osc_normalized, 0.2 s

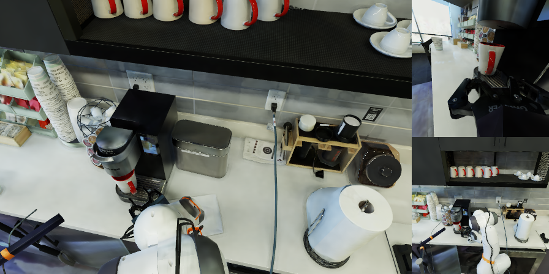R 519 384 79, 54 82 -17, 84 -53 11, 62. Camera 94 3 1029, 63 16 -76, 25 -97 1

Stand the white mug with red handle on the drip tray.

[-0.106, -0.134, 0.087, 0.000, 0.000, 0.000, -0.87]
